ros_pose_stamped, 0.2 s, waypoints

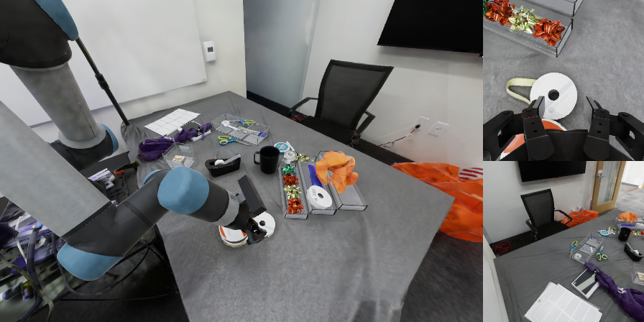R 462 -482 80, 51 -12 -85, -27 -96 -3, 50. Camera 311 -657 537, 40 62 -67, 81 -58 -6
pose: {position: {x: 0.4617, y: -0.4823, z: 0.0800}, orientation: {x: 0.953, y: -0.136, z: 0.270, w: 0.022}}
gripper: {position: 0.0504}

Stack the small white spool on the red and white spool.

pose: {position: {x: 0.4713, y: -0.4876, z: 0.0689}, orientation: {x: 0.952, y: -0.136, z: 0.272, w: 0.024}}
gripper: {position: 0.0419}
